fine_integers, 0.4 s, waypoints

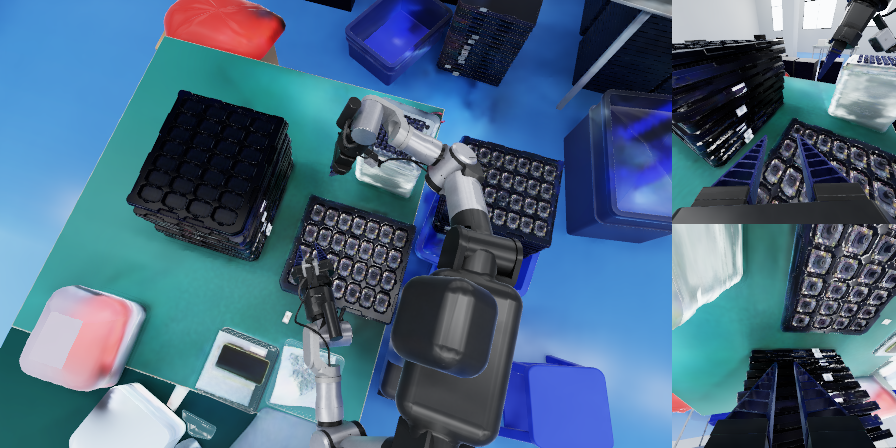R 411 -435 203, 24 18 -95, -18 97 14, 26. L 406 -179 194, 49 -83 -26, -86 -50 -1, 46. Camera 228 58 1381, 10 -27 -96, -95 -30 -1
41097,-43480,20334,-2381,28591,2366,2580,40588,-17905,19369,18200,-10587,14084,4571

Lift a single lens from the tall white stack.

37920,-48909,27197,-1174,27255,3288,2585,40576,-17905,19358,18202,-10591,14083,4584
